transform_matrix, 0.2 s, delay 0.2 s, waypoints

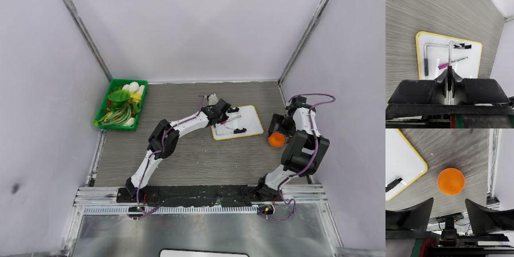R 268 -423 94, 14 -7 -99, -41 -91 0, 88. L 413 -144 77, 68 -27 -68, 14 -86 49, 8. Camera -171 11 954, 50 2 -86, 0 -100 -2
right matrix: 0.902 -0.407 0.144 0.268 -0.401 -0.914 -0.067 -0.423 0.159 0.003 -0.987 0.094; gripper: 0.088
left matrix: 0.723 0.142 0.676 0.413 0.426 -0.862 -0.274 -0.144 0.544 0.486 -0.684 0.077; gripper: 0.008

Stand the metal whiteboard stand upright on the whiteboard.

right matrix: 0.903 -0.402 0.151 0.268 -0.396 -0.916 -0.070 -0.423 0.166 0.003 -0.986 0.093; gripper: 0.089
left matrix: 0.719 0.140 0.680 0.415 0.429 -0.860 -0.276 -0.144 0.547 0.490 -0.679 0.077; gripper: 0.000
